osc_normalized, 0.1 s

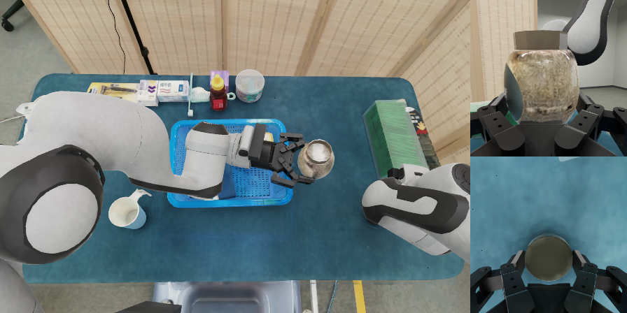R 416 -411 35, 1 0 -100, -10 -100 0, 59. L 482 -170 196, -14 -98 12, -99 14 0, 82. Camera 215 15 826, 39 2 -92, 10 -99 2

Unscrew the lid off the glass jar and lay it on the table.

[-0.003, -0.001, 0.000, 0.000, 0.000, 0.000, 0.56, 0.000, 0.000, 0.000, 0.000, 0.000, 0.000, 0.02]
